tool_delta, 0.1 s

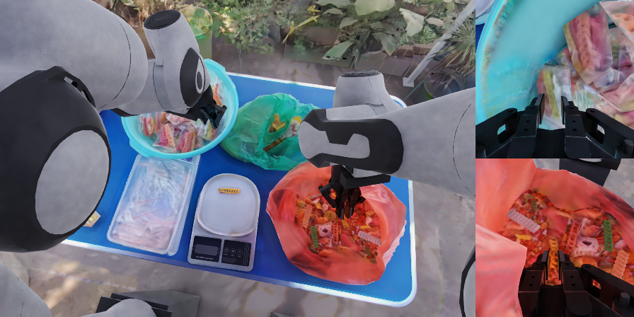R 255 716 164, 10 81 -58, -99 0 -16, 11. L -74 727 412, 19 98 -8, -89 20 40, 21. Camera 793, 0 92 38, 100 0 0

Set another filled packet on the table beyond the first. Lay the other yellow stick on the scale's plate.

R501501498500500500489 L500500500500500500479
